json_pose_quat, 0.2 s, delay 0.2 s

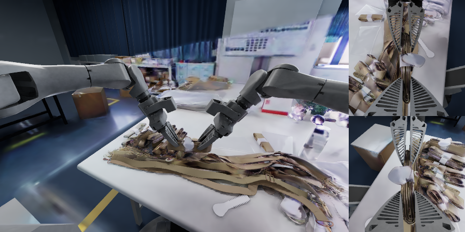R 260 -92 206, 8 55 -83, 99 -11 2, 29. L 271 14 208, -7 -51 -86, -99 13 0, 15. Base. Camera -239 24 608, 89 0 -46, -1 -100 -1
{"right": {"position": [0.260, -0.092, 0.206], "rotation": [0.185, -0.710, -0.641, -0.224], "gripper": 0.029}, "left": {"position": [0.271, 0.014, 0.208], "rotation": [0.199, 0.634, -0.726, 0.177], "gripper": 0.015}, "base": [0.000, 0.000, 0.000]}

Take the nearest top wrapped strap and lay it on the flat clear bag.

{"right": {"position": [0.260, -0.092, 0.205], "rotation": [0.185, -0.710, -0.642, -0.224], "gripper": 0.019}, "left": {"rotation": [0.199, 0.635, -0.726, 0.176], "gripper": 0.003}, "base": [0.000, 0.000, -0.001]}
